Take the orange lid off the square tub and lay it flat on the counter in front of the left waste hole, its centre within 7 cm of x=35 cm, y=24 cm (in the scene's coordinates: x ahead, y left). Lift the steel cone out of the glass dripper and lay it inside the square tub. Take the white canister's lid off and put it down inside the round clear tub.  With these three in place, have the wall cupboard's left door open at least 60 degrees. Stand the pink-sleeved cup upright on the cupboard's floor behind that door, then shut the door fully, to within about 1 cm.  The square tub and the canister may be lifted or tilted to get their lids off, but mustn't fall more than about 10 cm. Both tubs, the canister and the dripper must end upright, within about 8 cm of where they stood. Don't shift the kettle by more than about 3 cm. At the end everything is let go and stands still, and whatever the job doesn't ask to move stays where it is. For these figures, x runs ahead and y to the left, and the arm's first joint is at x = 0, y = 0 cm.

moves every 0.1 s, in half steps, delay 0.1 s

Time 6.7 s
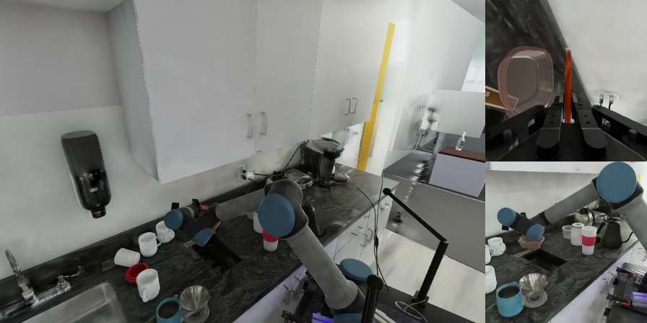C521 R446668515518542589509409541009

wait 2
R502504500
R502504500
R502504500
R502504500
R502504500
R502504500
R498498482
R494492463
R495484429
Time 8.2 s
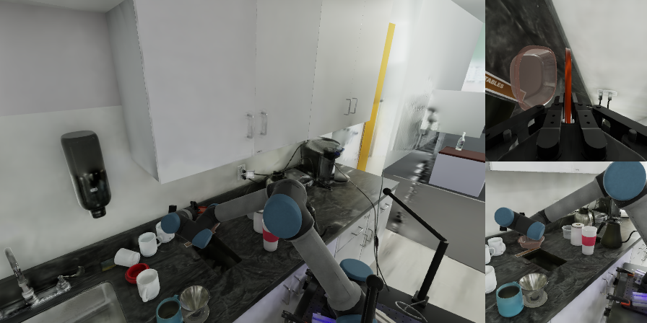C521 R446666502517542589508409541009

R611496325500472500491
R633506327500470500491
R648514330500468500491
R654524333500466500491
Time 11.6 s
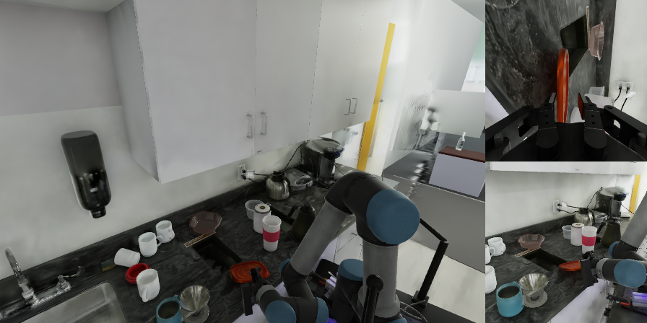C521 R511692428477545586488411544031

R501560492465500492500
R501562492465500492500
R503546494475500493500
R502532496482500496500
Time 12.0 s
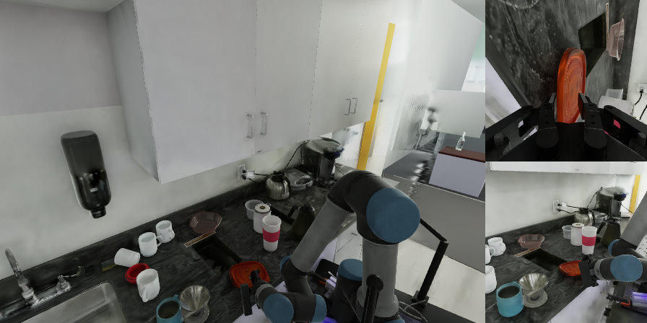C521 R511699427479558579485419556031

R502516498490500497500
R500508500
hold
hold
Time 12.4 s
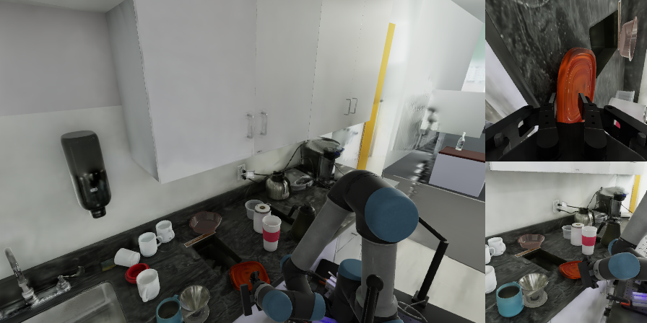C521 R512701427479562576484421559031

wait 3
R503498486
R507498471
R510484459
R513468449
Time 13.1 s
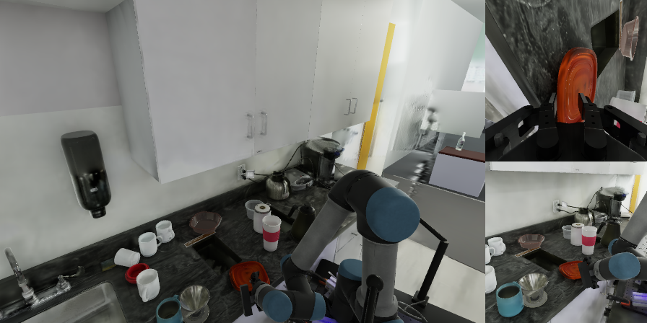C521 R512701425480562576484421560031

R499436448498494500500
R485408448494488497500
R442392440483466490500
R405384432473446485500
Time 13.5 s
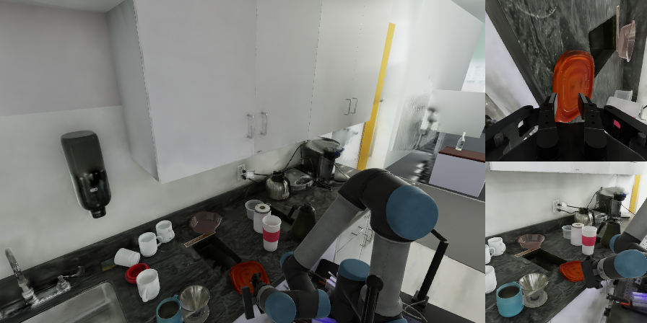C521 R512694419478563574481423560031

R372386420464430480500
R350388412460420478500
R339408401460428478500
R338426395462436480500
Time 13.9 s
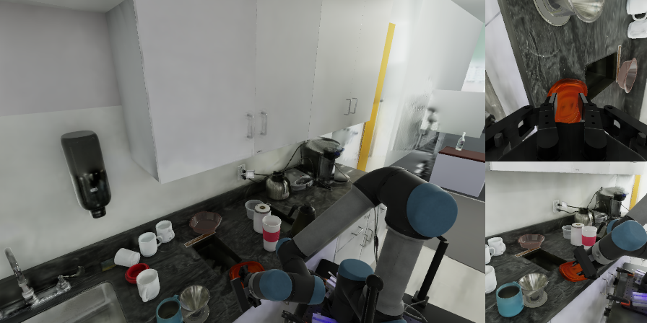C521 R497681410466576556457435563031

R350454394468454483500
R362478395474470483500
R387496408481482486500
R406506420485490488500
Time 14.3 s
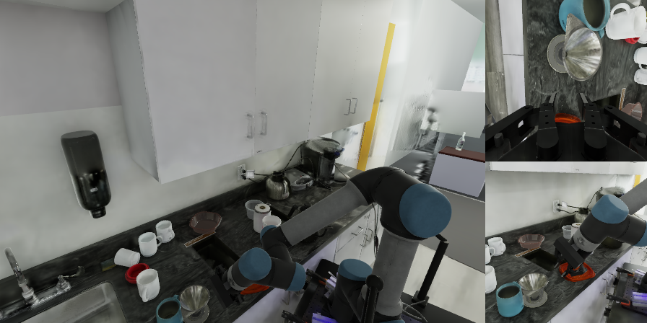C521 R479675397463585539441447561031

R436508443491496491500
R460508464495498493500
R478506480
R489506489
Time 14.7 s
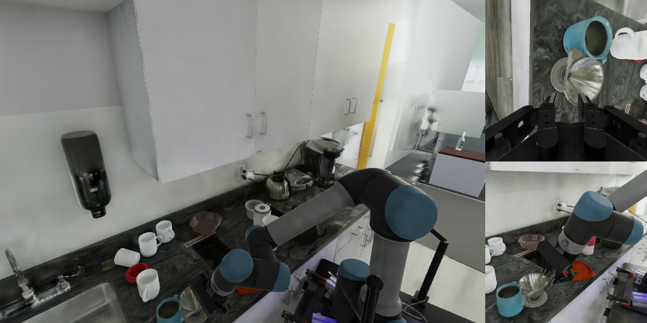C521 R472676391466587535438451562031

R495504493
R497504494
R498502496
hold
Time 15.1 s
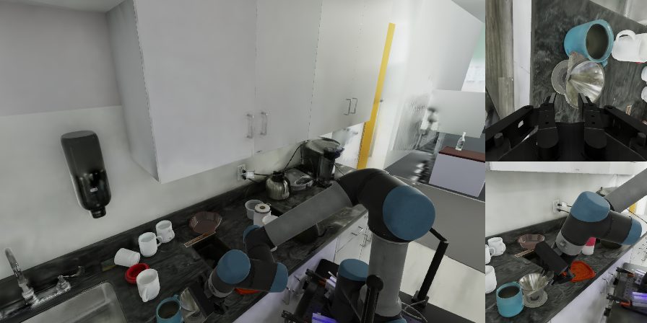C521 R471676390466588535438452562031

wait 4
R495512506
R489524511
R484540516
R480552522
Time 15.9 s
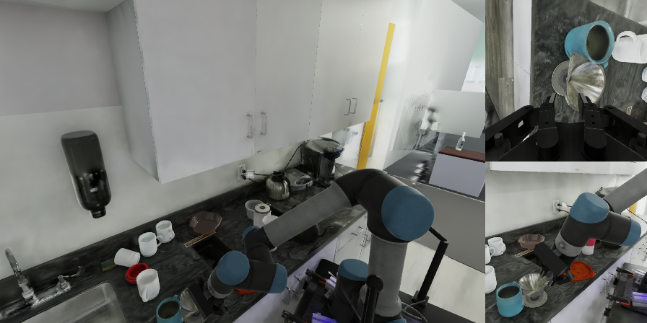C521 R470678391466587534438451562031

R477558524
R477560524
R479558524
R482556522
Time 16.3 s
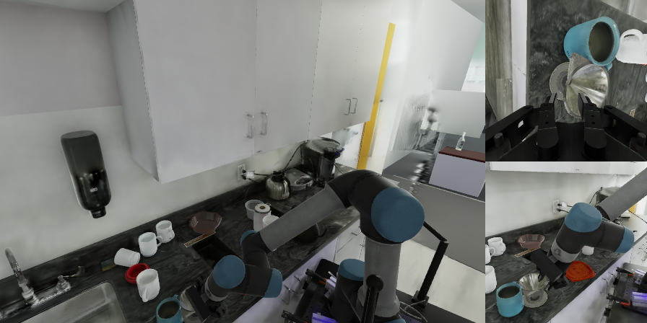C521 R467684393466587534438451562031

R488542519500500500469
R493530513500500500469
R497518508500500500469
R499510506
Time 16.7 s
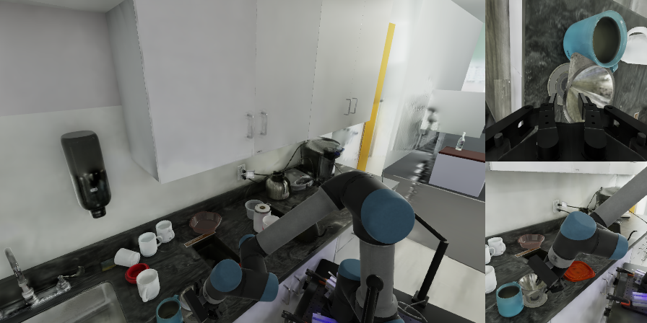C521 R466689395466587534438451562021

R502506504500500500479
R502506502500500500493
R502504502
R502504502
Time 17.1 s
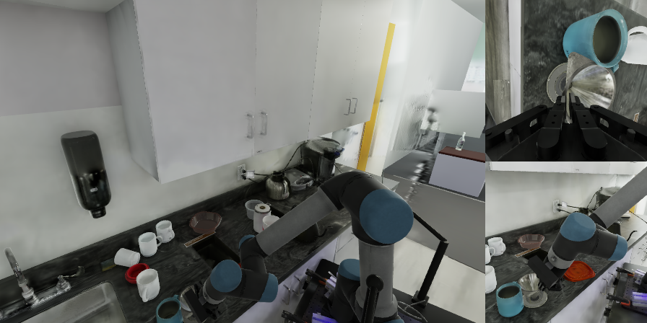C521 R465689395465587534439451562005

R502488502
R502472500
R502444500
R500418500
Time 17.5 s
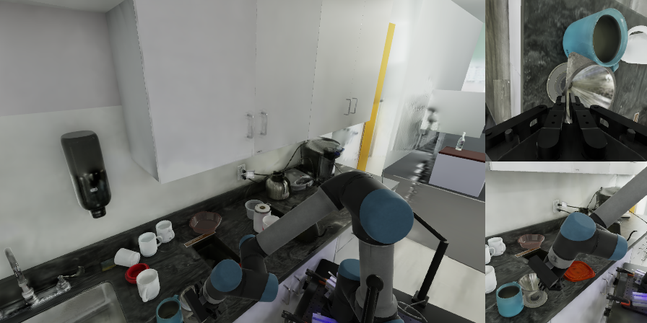C521 R466688395466587534438451562005

R500396500
R498382500
R498386500
R498394500
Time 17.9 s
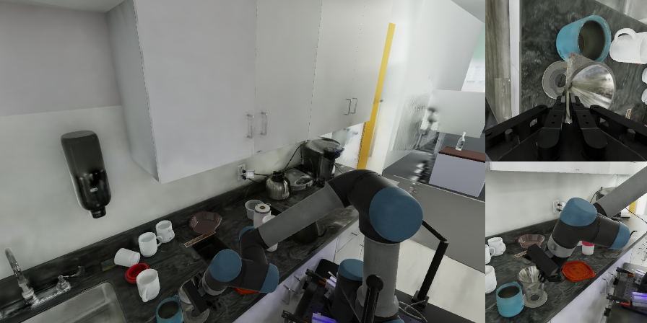C521 R466679395466588534438452562005

R498422500
R498446500
R498464500
R498476500
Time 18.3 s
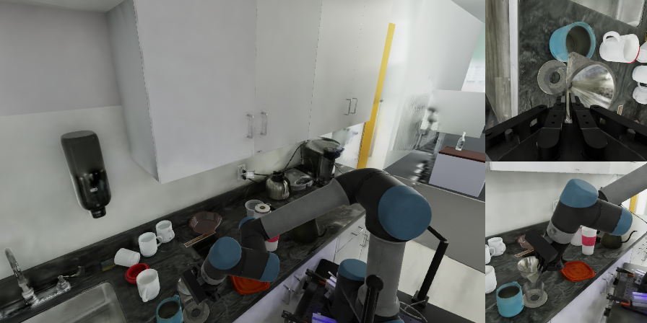C521 R466669395466588534438452562005

R498482500
R500488500
R500492500
hold
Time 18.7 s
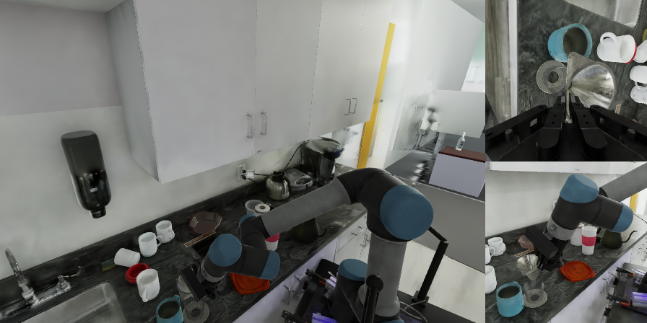C521 R466667395466587534438451562005

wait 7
R500504500
R500504500
R498502516498508504496
R494498534497516508496
R489494565494532515496
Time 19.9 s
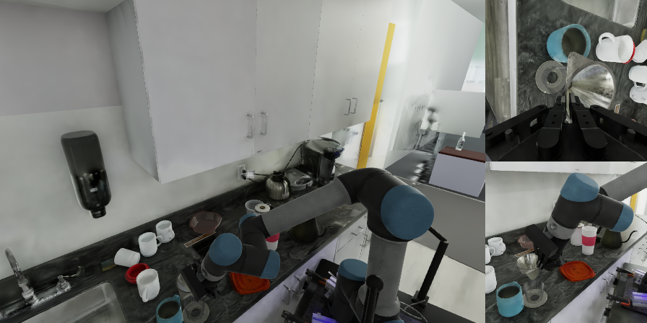C521 R465667396465587535439451562005

R484488593494546523496
R481482627491562533496
R476478652490574539496
R474474672487582545496
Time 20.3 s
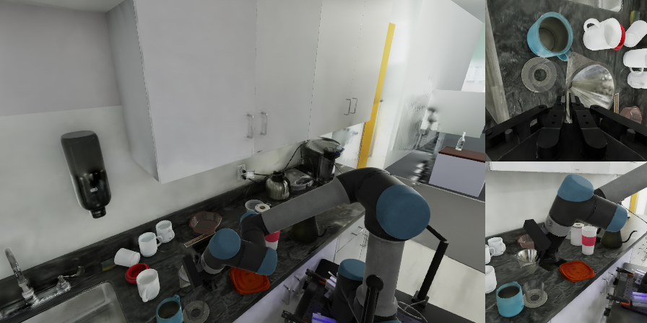C521 R463666408464585539458448575005

R473472686487588549496
R472474692485592551496
R472474696485594551496
R471480702485594551496
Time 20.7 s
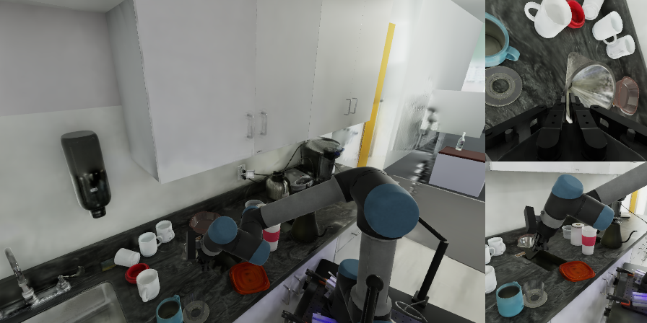C521 R460663430464580548499448586005

R468482708484594553496
R468490712486590553496
R467498716486586553496
R467510716487578551496
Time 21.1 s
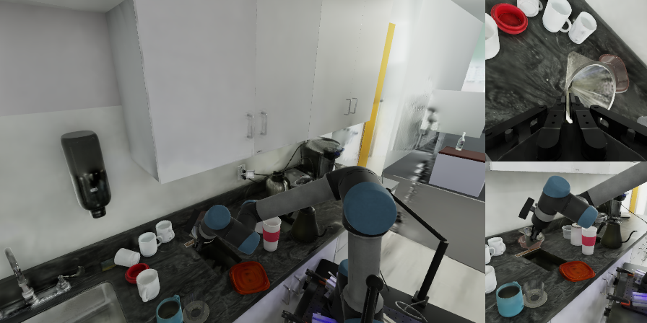C521 R456662455467576556541458581005

R467520716487572549496
R468532714489564547496
R468542712489558547496
R468552710491552545496
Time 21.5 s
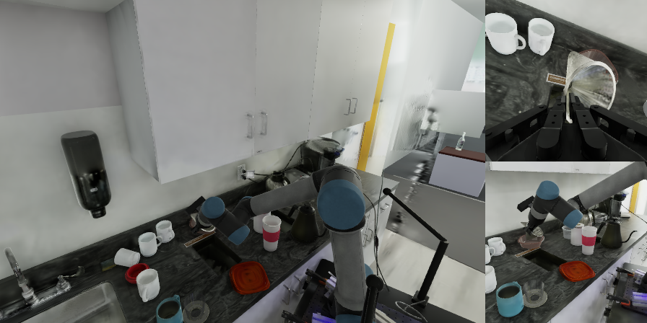C521 R452665480470573562570473566004

R470558708491546543496
R471560702494542542496
R472562696494540540496
R472570668494532534496
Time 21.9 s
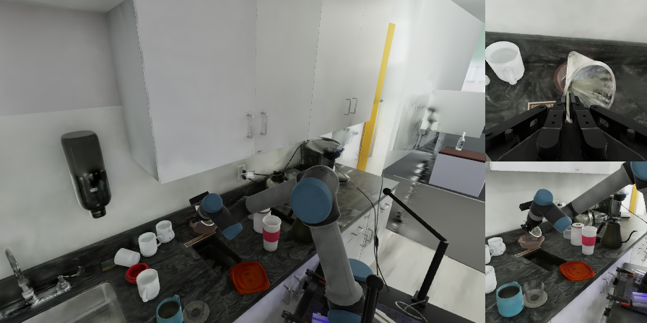C521 R449672504469570565585489552004

R475580640497524526496
R479584602498516518496
R480588572499510510496
R485578545499506506496
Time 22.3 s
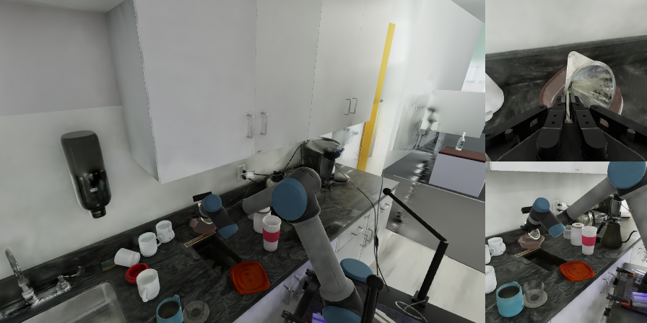C521 R446682520469567567590499543004

R489570527
R492548515
R495530508
R497516506500500502518
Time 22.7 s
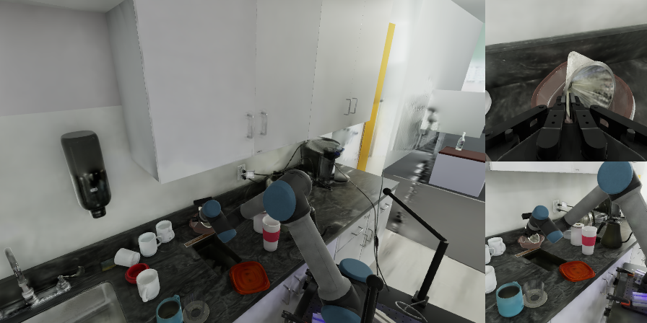C521 R445690523469567567591500542004

R498506504500500502518
R498502502500500500518
R498500502500500500518
R498500500500500500511
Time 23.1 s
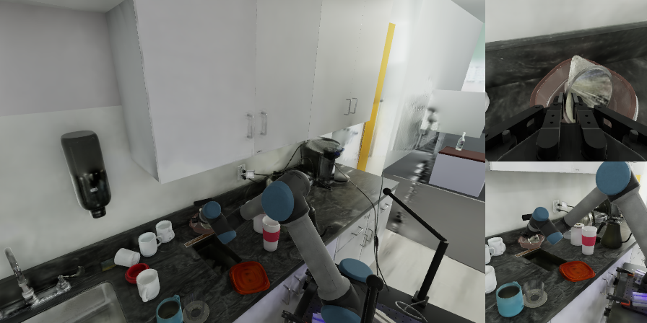C521 R445691523469567567591500542023

hold
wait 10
R507488489
R512476477
R520450460
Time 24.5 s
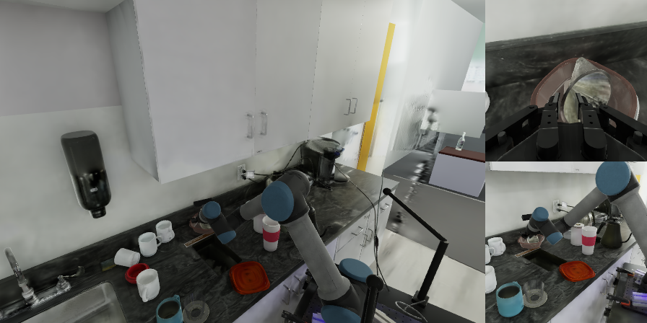C521 R445690523469567567591500542022

R528426445
R535392433500500500515
R542364426500500500515
R575358435500500500527
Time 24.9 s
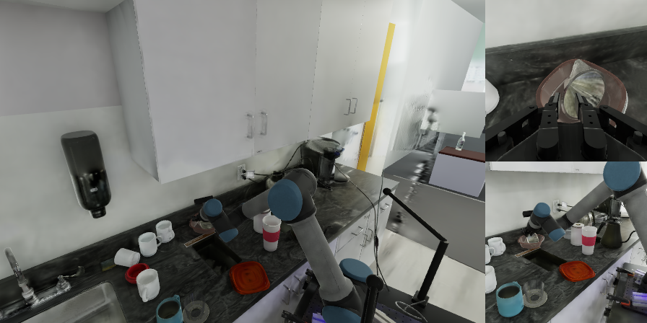C521 R448681516469567567591500542022

R608360447500500500527
R648390469500500500528
R678418490500500500522
R698444507500500500524
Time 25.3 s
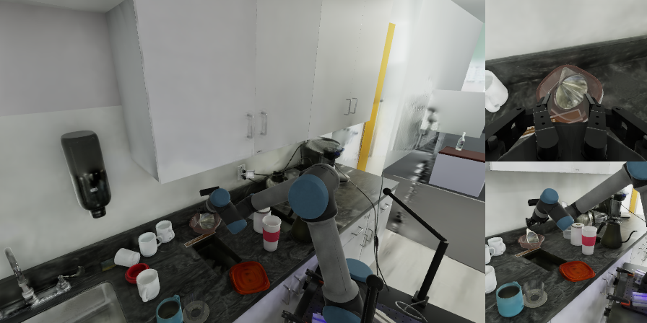C521 R461665511469567567591500542049

R711460518500500500520
R715470522500500500529
R717474525500500500525
R711482522500500500518
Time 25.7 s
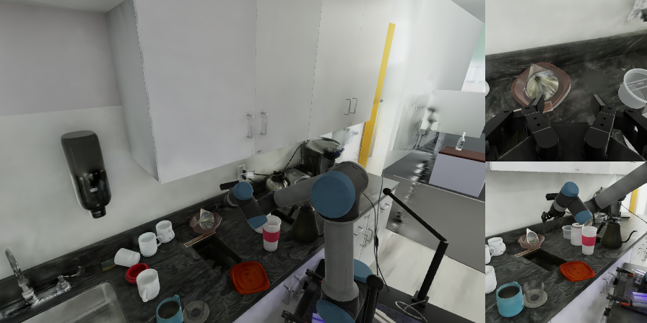C521 R486661514469567567591500542069

R705490519502500500514
R693502516502500500506
R684512513
R668520509
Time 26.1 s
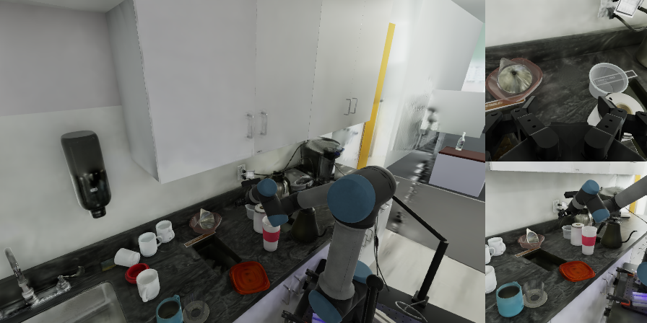C521 R510660516469567567591500542084

R654526508
R630524506
R610522503
R576516502
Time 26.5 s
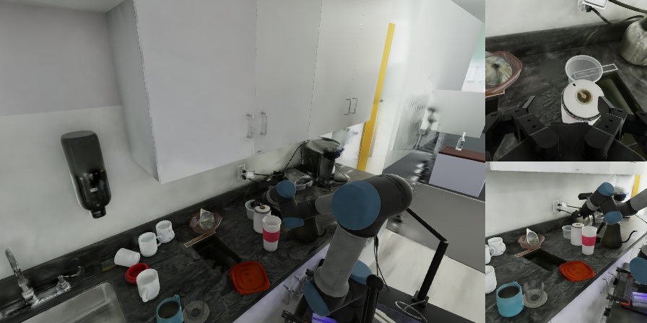C521 R528662518469567567591500542085

R548510499
R526506499
R514504499
R506502499
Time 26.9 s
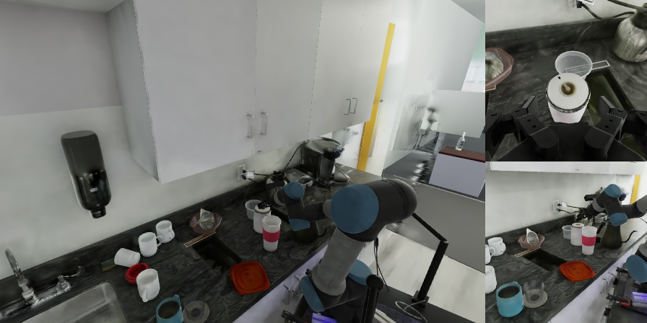C521 R533664518469567567591500542085

R504500498
hold
hold
hold
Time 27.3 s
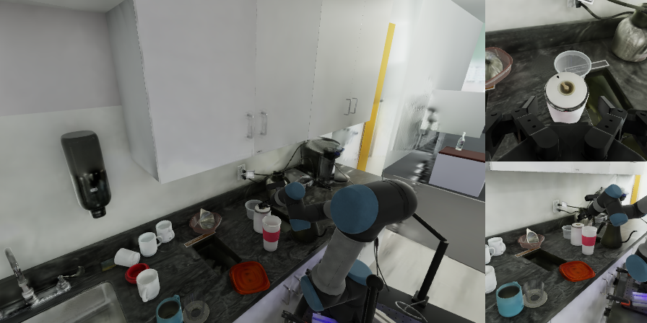C521 R534664518469567568591499542085

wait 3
R493512511
R488522521
R483534532
R480540542
R479540544
